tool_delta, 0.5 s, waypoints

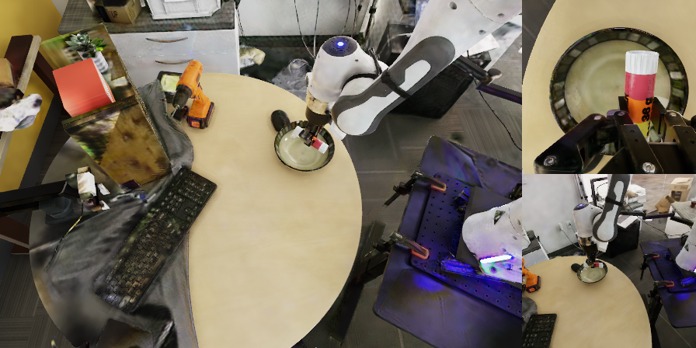R 153 788 524, -3 100 -1, -63 -3 -77, 29. Camera 915, 0 89 46, 100 0 0

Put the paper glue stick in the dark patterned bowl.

R478495502503502475471
